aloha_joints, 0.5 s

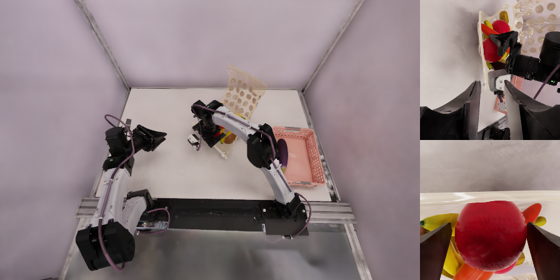R joints 45 135 123 -70 1 -89, 370 14 61, 10 8 -99, 71 69 13, 86. L joints 13 48 31 -10 38 -59, 277 245 182, 82 -41 -39, 23 -39 89, 27. Camera -122 16 838, 50 2 -87, 2 -100 -1
[0.225, 0.841, 0.535, -0.169, 0.664, -1.023, 0.31, 0.791, 2.356, 2.139, -1.230, 0.019, -1.551, 0.99]

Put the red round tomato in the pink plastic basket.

[0.225, 0.841, 0.535, -0.169, 0.664, -1.023, 0.30, 0.791, 2.363, 2.119, -1.211, 0.015, -1.551, 0.76]
